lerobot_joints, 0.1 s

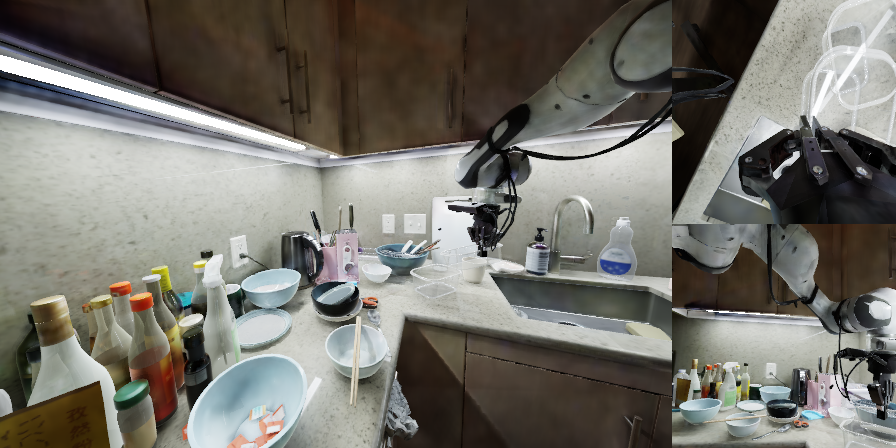R joints -21 27 -21 -95 14 119 74, 524 -415 341, 2 3 -100, 87 -50 0, 8. Camera 260 403 572, 79 -59 -15, -60 -80 -5
{"j1.pos": -21.0, "j2.pos": 26.7, "j3.pos": -21.2, "j4.pos": -95.1, "j5.pos": 13.6, "j6.pos": 119.3, "j7.pos": 73.9, "grip.pos": 9}

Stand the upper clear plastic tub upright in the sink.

{"j1.pos": -26.1, "j2.pos": 26.0, "j3.pos": -19.4, "j4.pos": -96.8, "j5.pos": 16.4, "j6.pos": 121.9, "j7.pos": 58.4, "grip.pos": 0}
